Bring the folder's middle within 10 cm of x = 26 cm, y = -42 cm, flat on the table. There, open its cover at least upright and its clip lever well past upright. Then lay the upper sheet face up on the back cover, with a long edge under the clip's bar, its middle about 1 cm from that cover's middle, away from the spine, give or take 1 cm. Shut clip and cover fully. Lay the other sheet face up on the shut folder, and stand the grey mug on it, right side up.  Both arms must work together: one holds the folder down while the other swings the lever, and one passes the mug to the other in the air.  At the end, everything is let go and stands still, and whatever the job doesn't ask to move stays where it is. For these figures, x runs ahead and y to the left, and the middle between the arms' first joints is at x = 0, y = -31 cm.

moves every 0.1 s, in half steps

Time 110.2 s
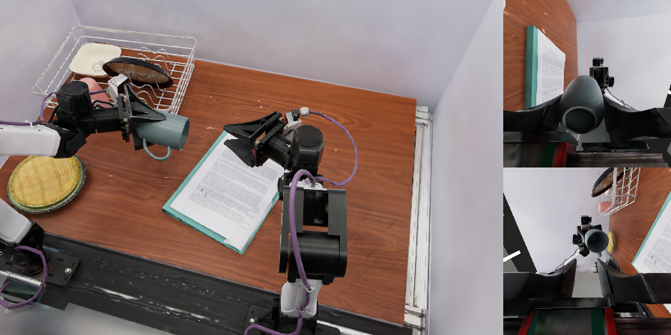C555 R483684400423501564499600497043 L447692411595514527515401496074

R500494497 L546516490491502479490
R499494498 L538512492493500482490
R500496500 L538518492492500484490
L535528489490502488490
L534530485490504490490
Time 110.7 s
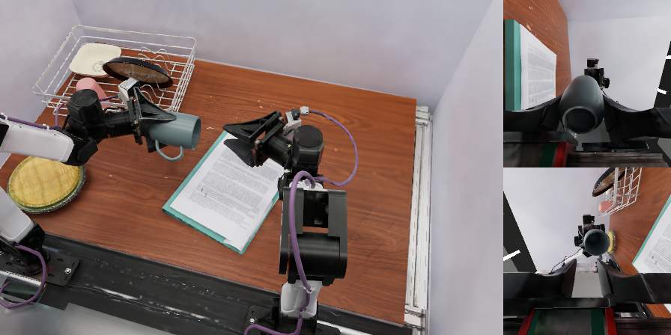C555 R483683400423500564499600498043 L453691411596505528506400497074

L528530487490502490490
L525530487491502492490
L524532488491502492490
L524532488489502493490
L518532490491502495490
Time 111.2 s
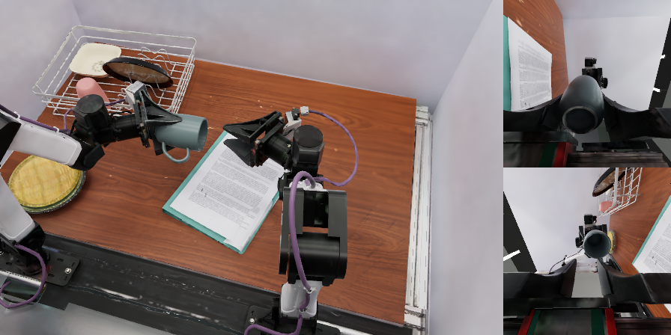C555 R483683400423500564499600498043 L457691409596501528502400498074

L514532491490502498490
L509532492492502499490
L508532491492502499490
L508534491492504499490
L508534491493504501490
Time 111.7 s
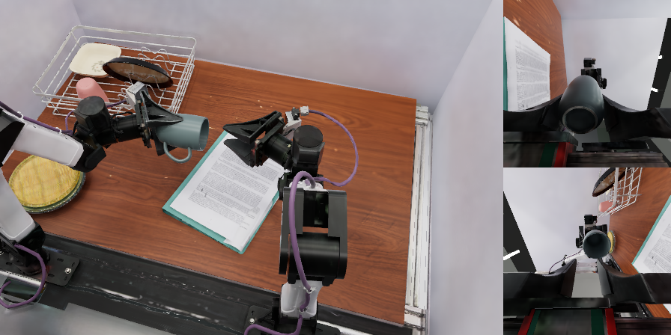C555 R483683400423500564499600499043 L458691409596500528500400498074

L508532491493504501490
L505520493
L502504496
L500494500
L500494500
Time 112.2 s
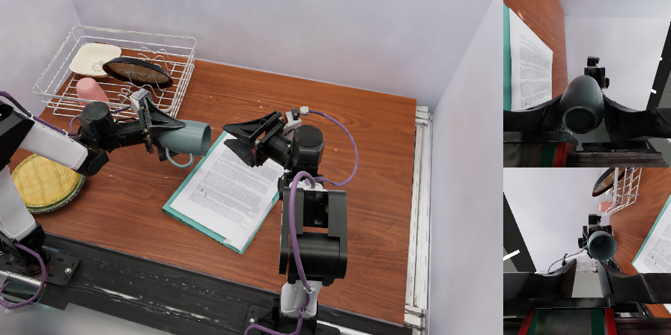C555 R483683400423500564499600498043 L458694408596501527500400501074

hold
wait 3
R487500503
R475500508
R456502516
R441504523
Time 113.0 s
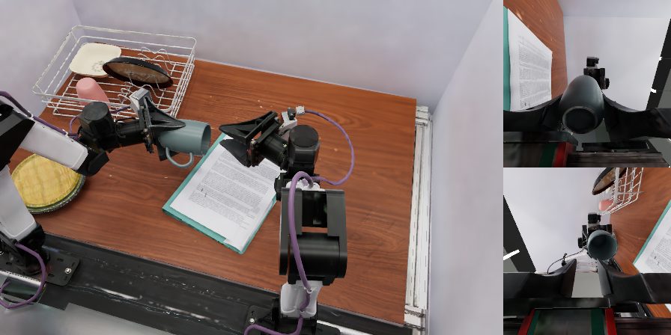C555 R479683400422500563499600498043 L458694408596500527500400501074

R454504525
R461504532
R471500537500508500500
R467496535500506500500
R475496529
